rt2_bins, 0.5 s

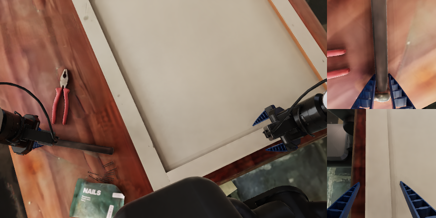R 168 -388 60, 0 47 -88, 100 3 1, 82. L 439 285 14, -11 -17 -98, -85 52 1, 24. Camera 157 -40 912, 24 -10 -96, -38 -92 0

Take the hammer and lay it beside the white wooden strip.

0 171 163 151 152 117 121 72 128 128 146 127 128 128 255
